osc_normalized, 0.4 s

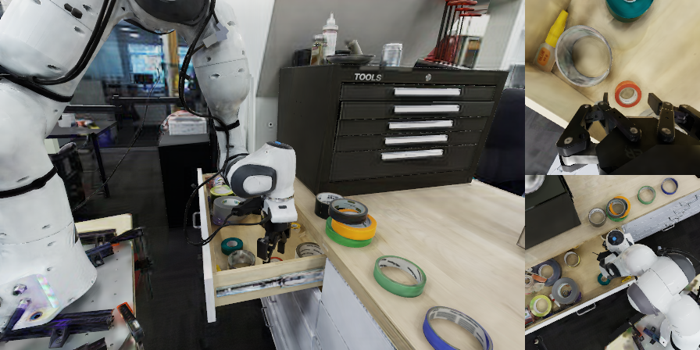R 498 -21 -120, -1 0 -100, 88 47 -1, 70. Camera 181 -546 380, 43 83 -36, 89 -45 2

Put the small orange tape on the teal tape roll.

[0.012, 0.004, -0.129, 0.000, 0.000, 0.000, -0.68]
